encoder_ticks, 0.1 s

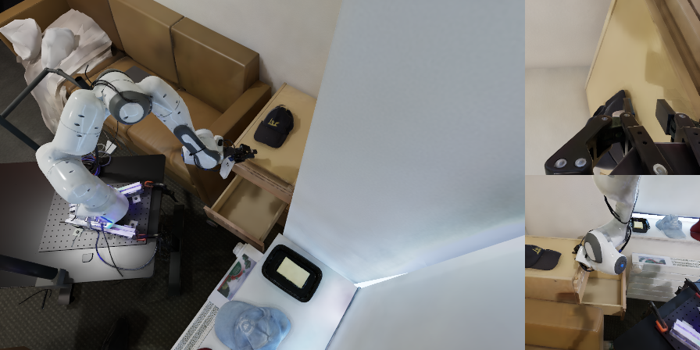R joints 41 45 -14 -118 -163 132 93, 632 250 48, 90 19 -39, -38 -9 -92, 29. Camera 622 -485 1258, 4 45 -89, 100 -7 0
2510,2566,1889,701,195,3547,3108,29

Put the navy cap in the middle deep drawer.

2501,2585,1894,795,196,3650,3088,42
